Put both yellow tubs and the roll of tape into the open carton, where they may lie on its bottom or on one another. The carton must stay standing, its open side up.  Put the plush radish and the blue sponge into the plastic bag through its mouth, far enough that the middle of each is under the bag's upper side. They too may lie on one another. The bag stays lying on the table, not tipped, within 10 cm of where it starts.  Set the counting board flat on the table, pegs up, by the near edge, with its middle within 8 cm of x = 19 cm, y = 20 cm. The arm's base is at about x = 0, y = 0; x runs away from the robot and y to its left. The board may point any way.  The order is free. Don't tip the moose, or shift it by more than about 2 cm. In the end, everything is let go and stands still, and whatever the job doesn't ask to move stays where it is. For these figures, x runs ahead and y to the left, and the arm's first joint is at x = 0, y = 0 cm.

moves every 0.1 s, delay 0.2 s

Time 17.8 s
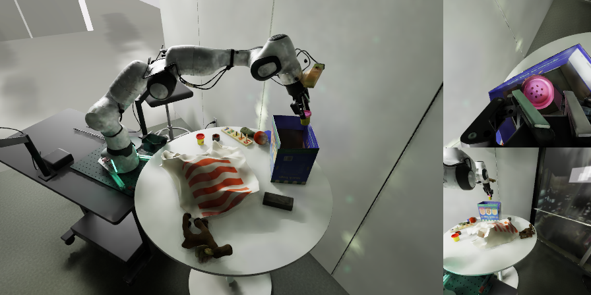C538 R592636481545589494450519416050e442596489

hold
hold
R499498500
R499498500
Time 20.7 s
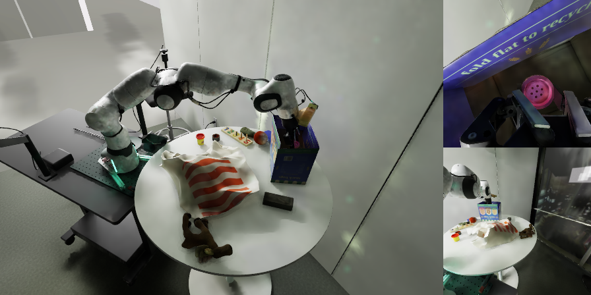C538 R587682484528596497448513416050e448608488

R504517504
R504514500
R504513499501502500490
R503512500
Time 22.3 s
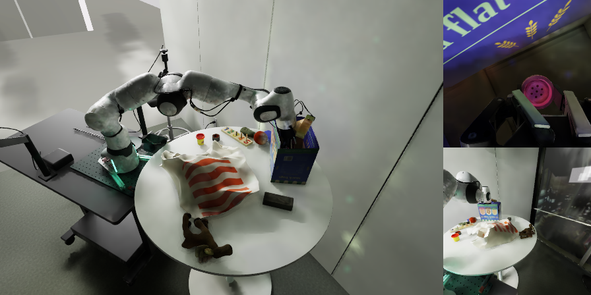C538 R586694486525597500447514416050e450614487

R503502498500501500512
R500502498
R499502499
hold
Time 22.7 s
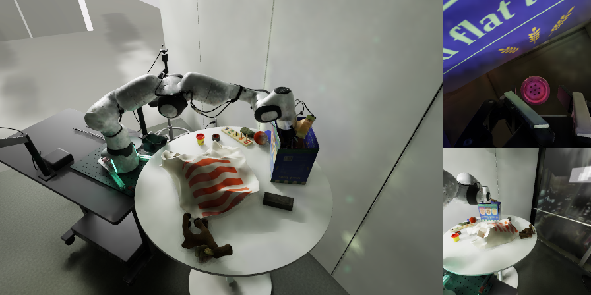C538 R588694486526596500446514417067e450615487

R498499501
R499499501
hold
hold
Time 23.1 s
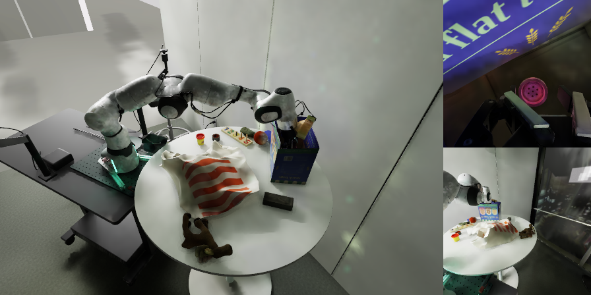C538 R587694486526597500446514417067e450616487

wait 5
R501486500500500499500
R503473498499500498500
R505451496498499496500
R506434495498499494500
R504423494497499494500
R502420494497499494500
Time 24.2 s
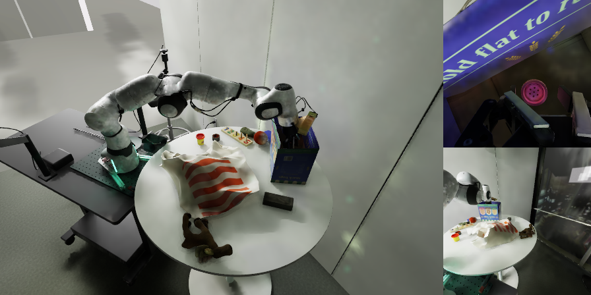C538 R590684485530595499446516417067e449613487

R494423496497501495500
R488427498498503497500
R474445505498505499500
R463461510499507501500
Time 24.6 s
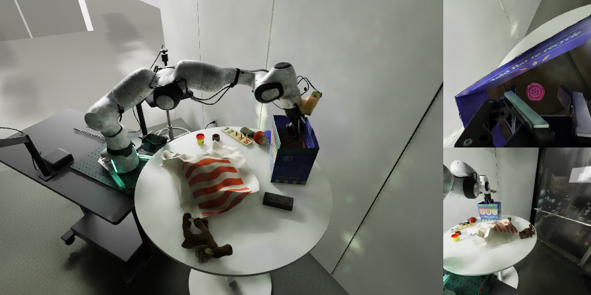C538 R591660484537593496447517417067e446603488

R453474514499507502500
R460486510499505502500
R456492510498505501500
R454495510498505500500
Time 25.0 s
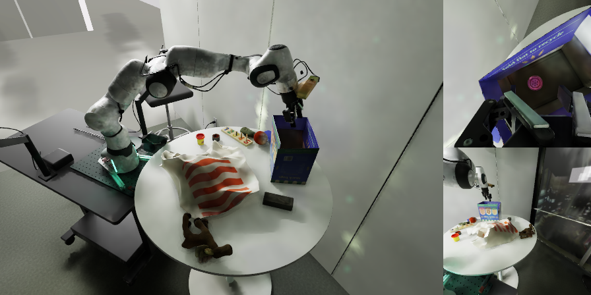C538 R584648488535593494442517420067e439591489

R449496512498506500500
R457497509499505499500
R454498509499505499500
R452500510499505499500
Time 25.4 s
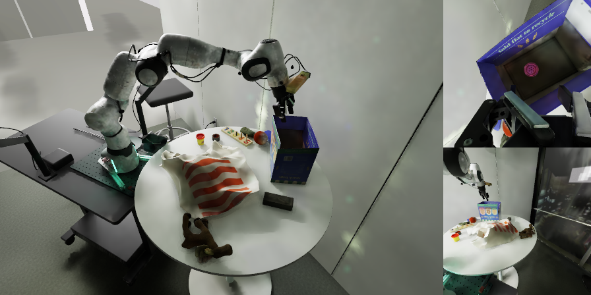C538 R574646493533594492439515422067e431581490

R447501511499506499500
R457501508499505499500
R455502509499505498500
R454503510499505498500
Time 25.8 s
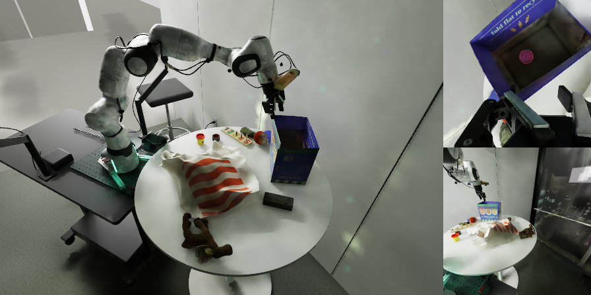C538 R562645498531594490435514425067e422573492

R449506512499506498500
R458505508499504498500
R457505509500504498500
R455507509500505498500
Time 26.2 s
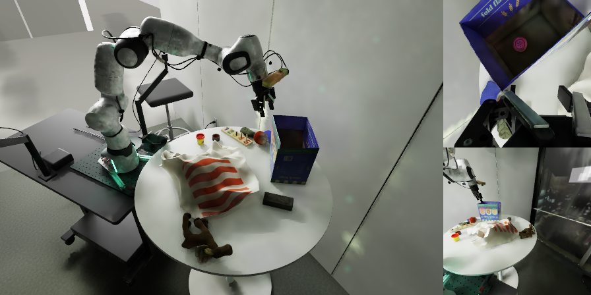C538 R550646503530595488432512428067e412566495

R451509511500506499500
R460507508500505498500
R459508510500505498500
R458510511500505498500
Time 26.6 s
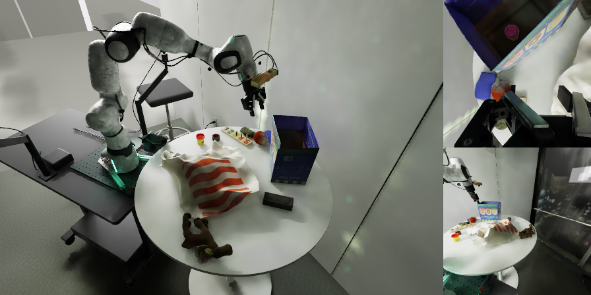C538 R541648506528595486428511431067e405563496

R453513513500505498500
R462510510500504498500
R461511510500505498500
R459513510500505498500
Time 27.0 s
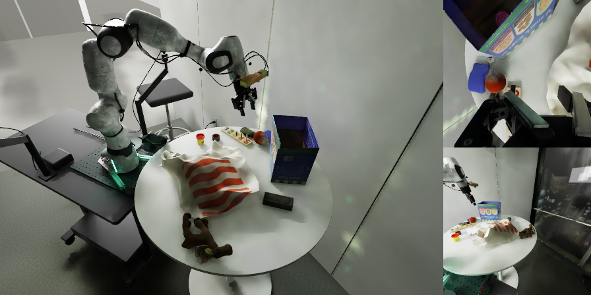C538 R530651511526595484425509434067e398560498

R455516512500506498500
R464513509501505498500
R463514509501505498505
R461515509501505498505
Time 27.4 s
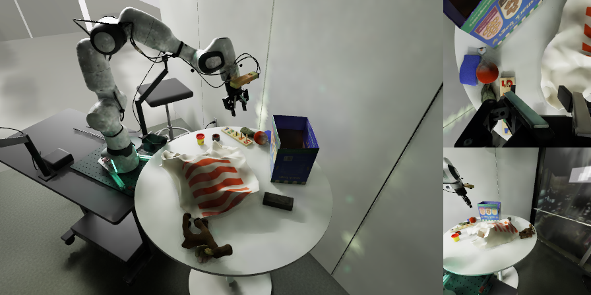C538 R519655516523596482422507438068e391558499

R457519512500506498500
R465515509500505498500
R464516509500505498500
R463518509501506498500
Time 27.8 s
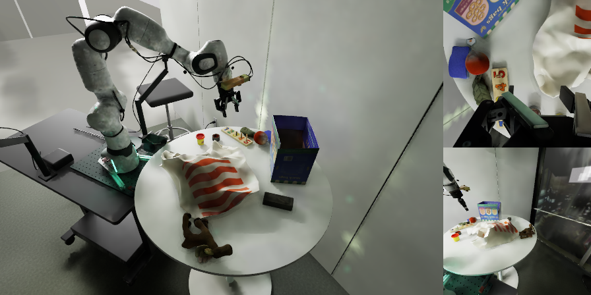C538 R509660520520596480418506442072e386557500

R459521510501507498500
R467517508501505498500
R466518508501505498500
R464520508501506498500
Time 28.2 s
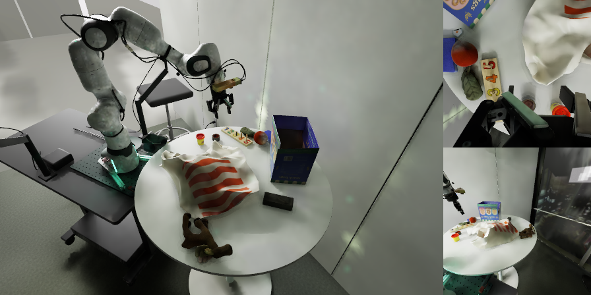C538 R499665524518596479415504447072e382556502

R460524510501507499500
R468519508501506498500
R467519508501506498500
R466520508501507498500
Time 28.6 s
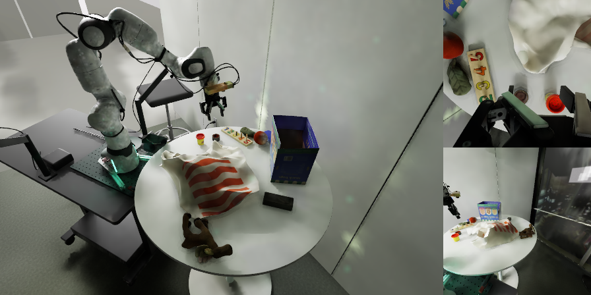C538 R491671527515596477413502451072e379556502

R462523509501507499500
R469519507501506499500
R471517507501505499500
R475515505502505498500
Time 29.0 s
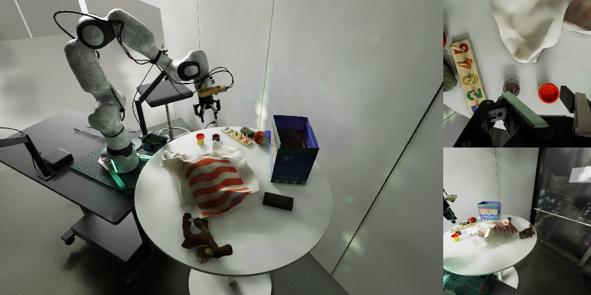C538 R481676531512596475410500457072e377556503

R476514504502505498500
R478513504502505499500
R481511503502504499500
R486507502503503498500
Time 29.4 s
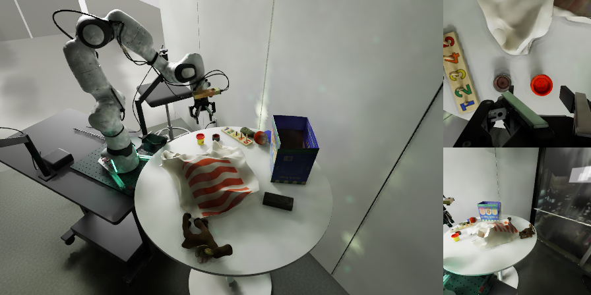C538 R475680533510596473408498460072e376556504

R487506501503503498500
R488506501503503498500
R487507501503503498500
R487507502503503499500
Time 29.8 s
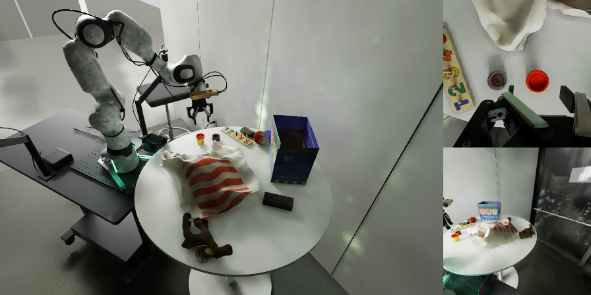C538 R473682534509596473408498462072e375556504

R486507502503503499500
R488506501503502498500
R491505500503502498500
R493503499503502498500
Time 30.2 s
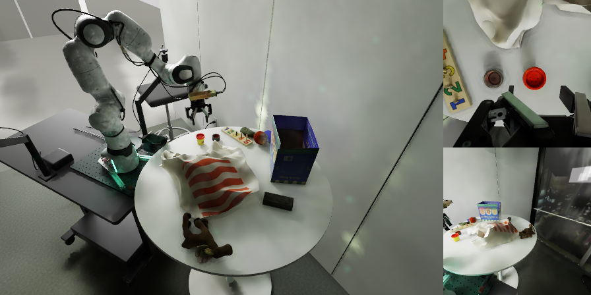C538 R470683535508596473407497463072e375556504

R494503499503502498500
R495502499503502498500
R495502499503502498500
R495502498
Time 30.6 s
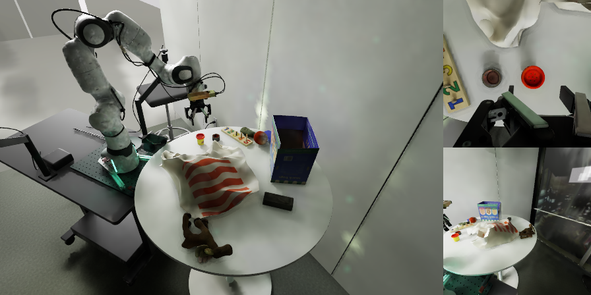C538 R470683535508596473407498464072e374556504

R497501498
R498500498
hold
hold
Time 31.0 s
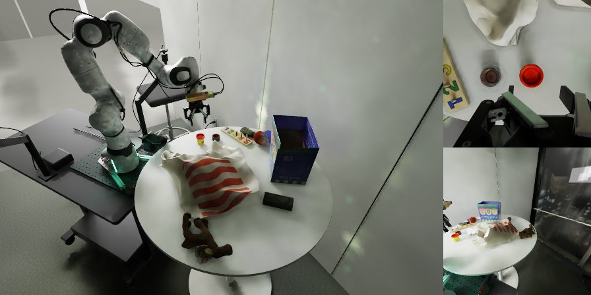C538 R468684535509596475406500465072e373556504

hold
R502501500
R502501500
R502501501
R502501501
R501501501
R501501501
R502510499
R503519497
R504528495
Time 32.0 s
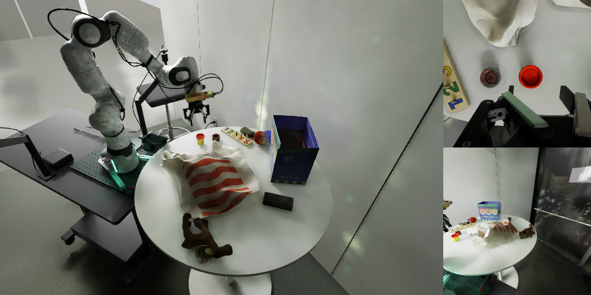C538 R469684534510596475406501465072e374556504

R504533492
R503528493
R502524494
R502520495
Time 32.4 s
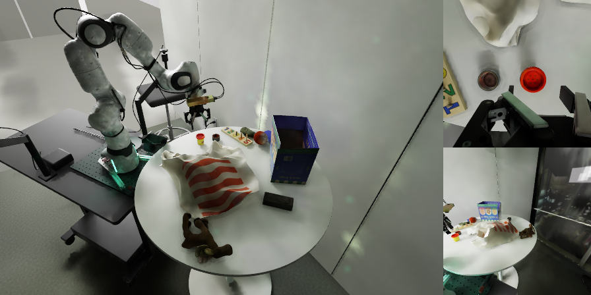C538 R470691533509597476406500465072e378556504

R502517496
R501512497
R501511497
R501510496
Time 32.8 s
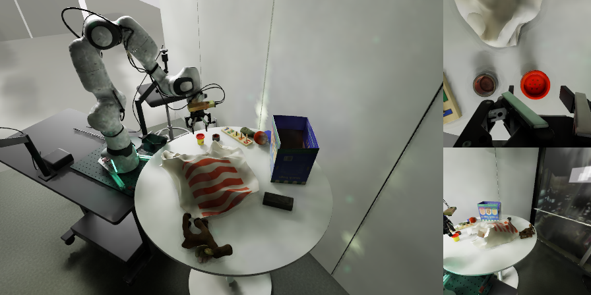C538 R470697532508597476406500465072e384557504

R501511496
R501510496
R500510496
R500510496
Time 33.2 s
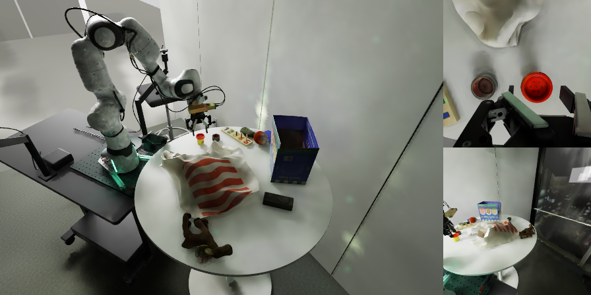C538 R470699531509597476406500465072e387557504

R500508497
R500505497
R500503497
R500502497
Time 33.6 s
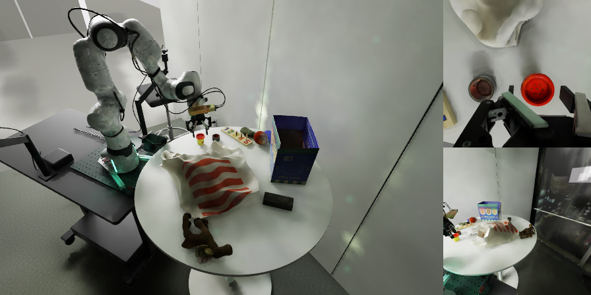C538 R470701531508597476406500465072e388557504

R501501497
R500501497
R500502498499499499460
R500502498499499500460
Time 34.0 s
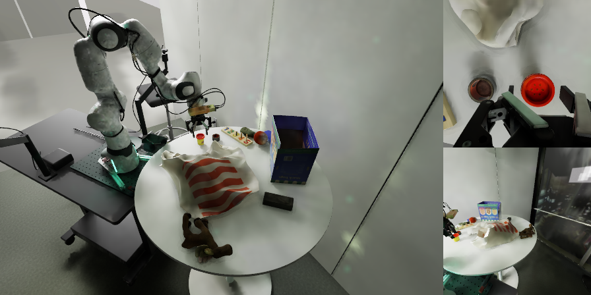C538 R471701531509597475406500465072e389557504

R500501499500500500460
R500500499500500500460
R500500499500500500460
R500500499500500500460
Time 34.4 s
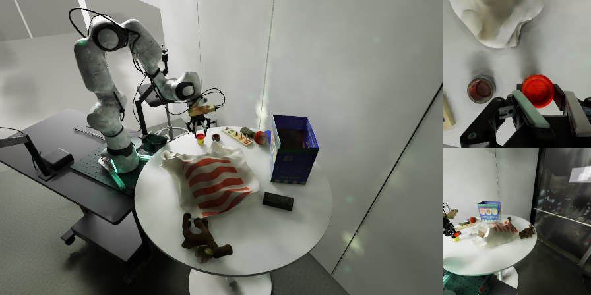C538 R470701531509596475407500464050e389557504

R500500499500500500460
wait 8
R499487500
R500473500500498500490
R508452497500494497490
R516433492500489495490
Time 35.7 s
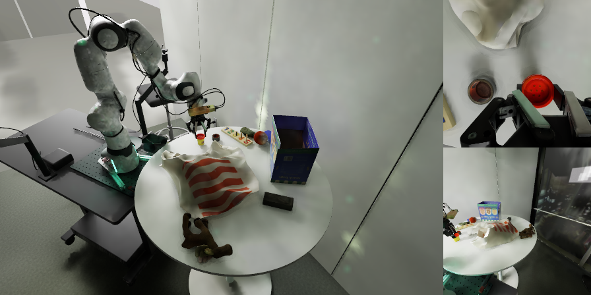C538 R471701531509597476407500465050e386557504

R526424485499488494490
R532423480498488494490
R539428478498489496490
R544435479498489497490
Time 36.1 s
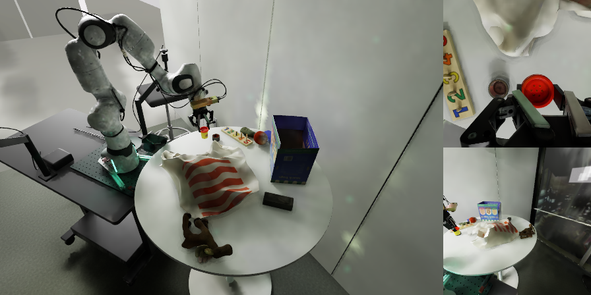C538 R479684527519596478411507455050e377556503

R550442480499490499490
R554447480499490500490
R551456482500492501490
R547464485500493502490
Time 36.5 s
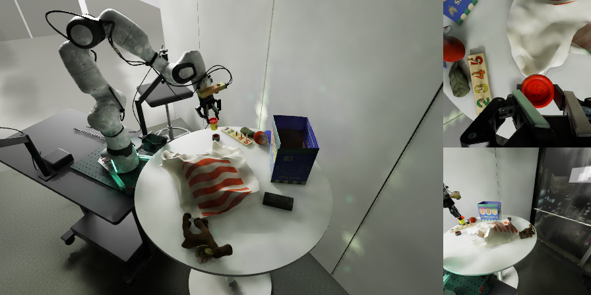C538 R493666520527594479417512446050e372555501

R544471488500494503490
R532480494500495503490
R533481494500495503490
R535480493500495503490
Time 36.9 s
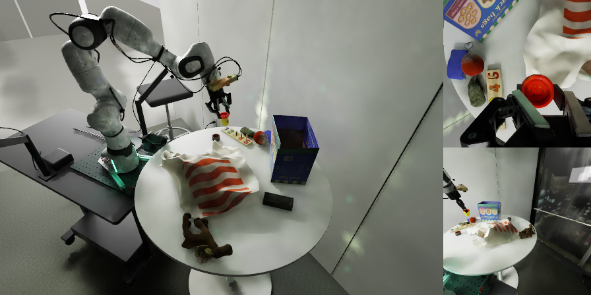C538 R506656514530593480421513441050e376555500

R540476490500495503490
R533480492500496503490
R536481491500496503490
R538481491500496503490
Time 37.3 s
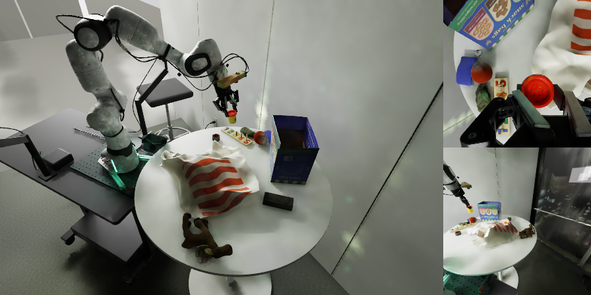C538 R517651510532593480424513437050e383556499

R542479490500495502490
R535483493501496503490
R537484492501496503490
R539484492501495503490
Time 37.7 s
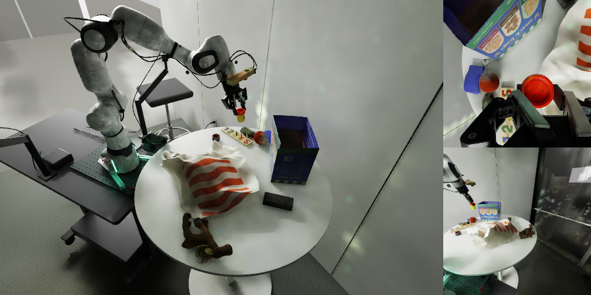C538 R526647506534592480426513434050e389557498

R544482490501494503490
R536485494501496503490
R538486493501496503490
R540486493501495503490
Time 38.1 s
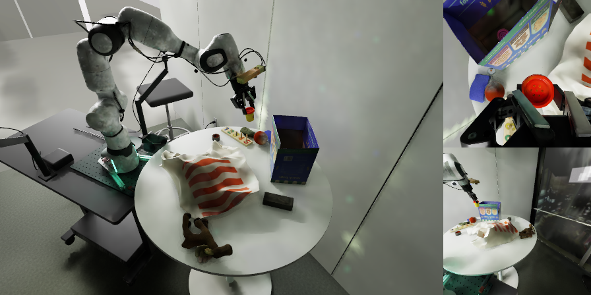C538 R536643501535592481428513431050e396559497

R545484491501494502490
R537487494501495502490
R539489494501495503490
R541490493501495503490
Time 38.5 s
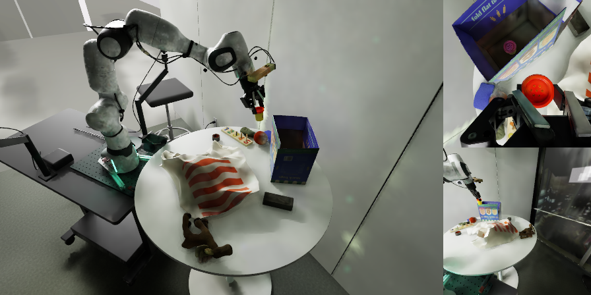C538 R546640497537591481431513428050e404562495

R546488492501494503490
R538490494502495503490
R541492493502495502490
R543493493502494502490
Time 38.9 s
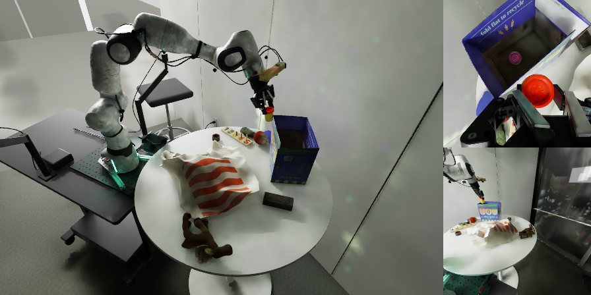C538 R557638493538591481434511426050e412566494

R548493491502493502490
R539494495502494503490
R541497494502494503490
R543500494502493503490
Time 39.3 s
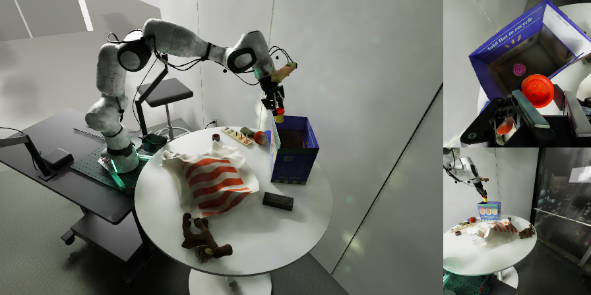C538 R569638488539590481438510422050e423573492

R548501492502492502490
R540500495502494502490
R538509494502492502490
R537516494501491502490
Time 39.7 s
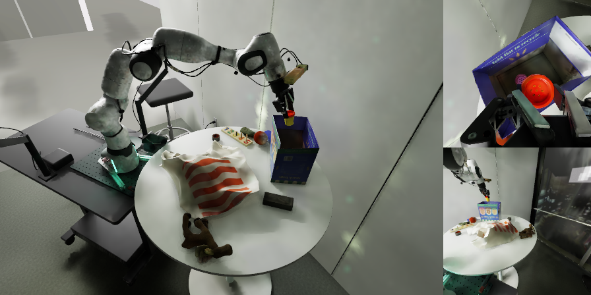C538 R579639483539590481442508419050e432582490

R538521493501489502490
R529530494502492503490
R521537495504494504490
R512535498505496504490
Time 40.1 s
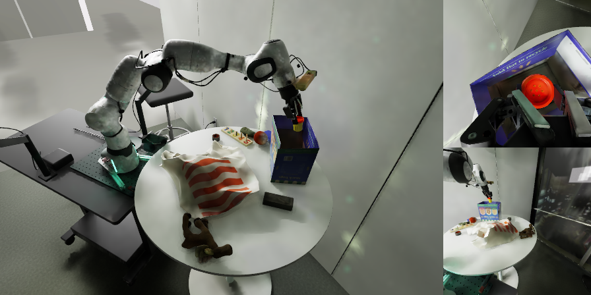C538 R587646480540590482448506415050e439591489

R507535500506498504490
R505535501506499504490
R504530503506499503490
R504533502507499503490
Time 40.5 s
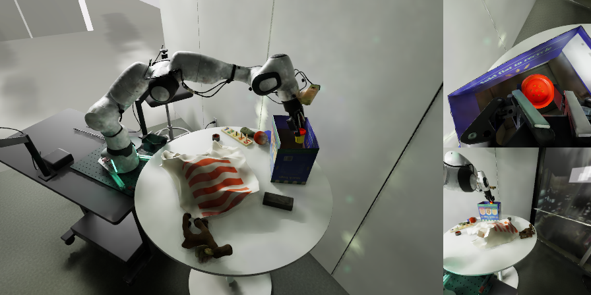C538 R589660476536592483448504415050e444600488

R504535502507500503490
R505532502507499502490
R505534501507500502490
R505534501507500501490
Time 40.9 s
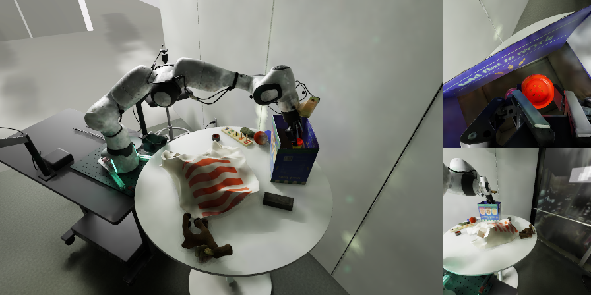C538 R587672474531594484446504416050e446604486

R505526502506499501490
R505522503506499500490
R505518504506499500490
R505515505506499500490
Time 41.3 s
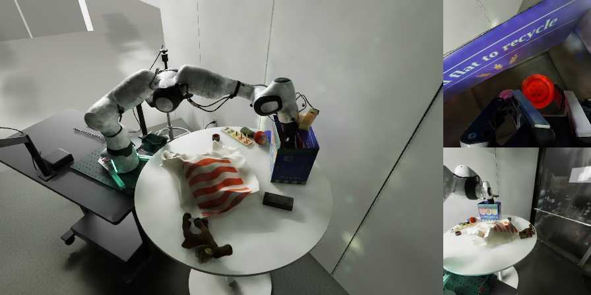C538 R587683472528595486445504417050e448609485

R505508506505499500490
R506506506505499499490
R506504507505499499490
R506505507505499499490
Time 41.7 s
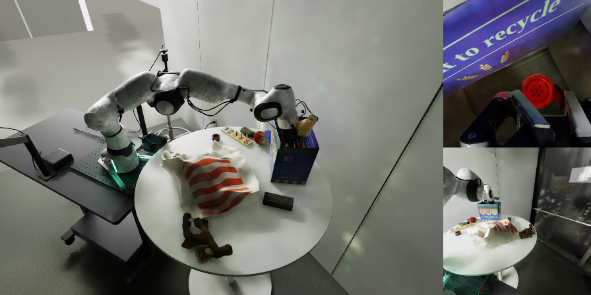C538 R586688471527595486444504417050e448611484

R505505506505499499490
R506503507505499499490
R505503507505499499490e503511495
R505503507505499500490
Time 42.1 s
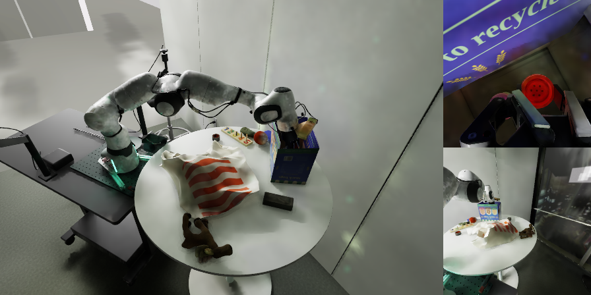C538 R586691470526596487444504417050e449612484

R505503506505499499490
R505501504504500499490
R506498505503500499490
R506496506503499499490
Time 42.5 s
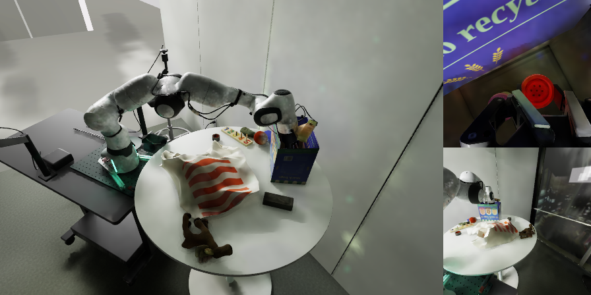C538 R586693470526596489444506417050e449613483

R507495507503499499490
R507495507503499499517
R506495506503499499517
R504496504502499500517
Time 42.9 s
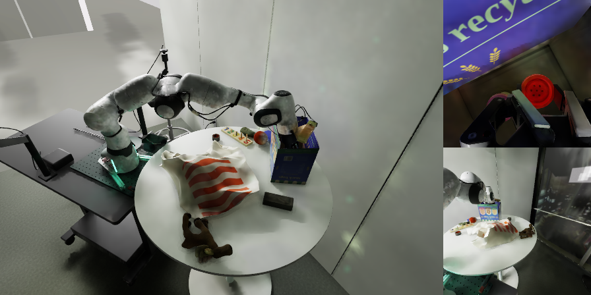C538 R586693471526596490444506417050e449614482

R502498502501499500512
hold
R497502501
R497502501
